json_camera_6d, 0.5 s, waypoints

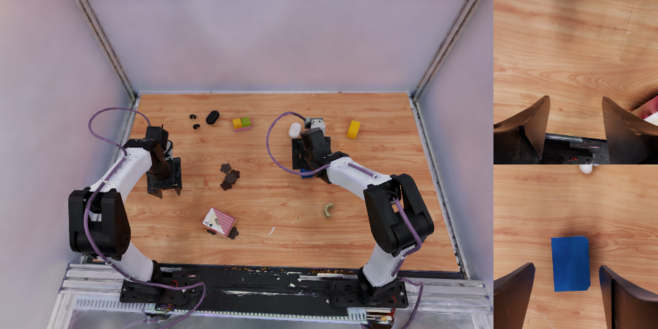R 204 -17 1048, 0 -25 97, 100 -6 -1, 68. L -247 87 1001, 2 37 93, 99 -15 3, 52. Camera 973, -5 -51 -86
{"right": {"position": [0.204, -0.017, 1.048], "rotation": [-0.060, -0.967, -0.247, 0.998, -0.059, -0.014], "gripper": 0.068}, "left": {"position": [-0.247, 0.087, 1.001], "rotation": [-0.147, -0.917, 0.372, 0.989, -0.145, 0.032], "gripper": 0.052}}

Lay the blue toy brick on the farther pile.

{"right": {"position": [0.210, 0.006, 1.089], "rotation": [-0.106, -0.964, -0.246, 0.994, -0.110, 0.003], "gripper": 0.068}, "left": {"position": [-0.247, 0.087, 1.001], "rotation": [-0.147, -0.917, 0.371, 0.989, -0.146, 0.032], "gripper": 0.052}}
